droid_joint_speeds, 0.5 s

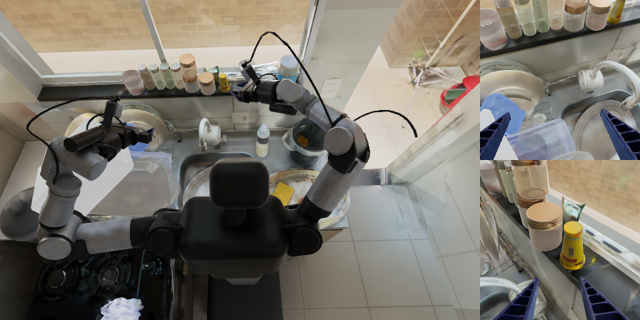R joints 37 -157 -52 -87 -10 -21 31, 566 -12 533, 58 72 -38, 78 -62 0, 46. L joints 42 94 108 -119 112 83 69, 336 327 598, 80 -19 -57, -25 -97 -2, 103. Camera -188 -35 1296, 48 1 -88, -2 -100 -2

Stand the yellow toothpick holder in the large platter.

[0.09, -0.21, -0.03, 0.33, -0.03, -0.10, 0.04, 0.56, 0.00, 0.00, 0.00, 0.00, 0.00, 0.00, 0.00, 0.00]
